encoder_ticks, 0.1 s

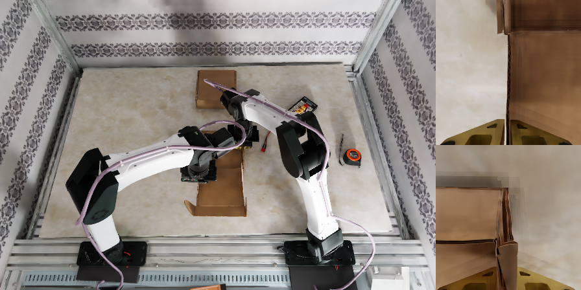R joints 30 127 98 -62 0 31, 357 -93 28, -1 -2 -100, -1 -100 2, 5. L joints -52 102 79 -66 -7 -52, 204 50 104, 12 7 -99, -3 -100 -7, 1. Camera -179 -23 966, 50 1 -87, 0 -100 -2
2387,3493,3159,1345,2051,2396,5,1456,3206,2944,1298,1970,1452,1

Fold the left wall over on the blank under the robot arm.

2387,3493,3159,1345,2050,2396,0,1455,3202,2954,1277,1971,1462,0
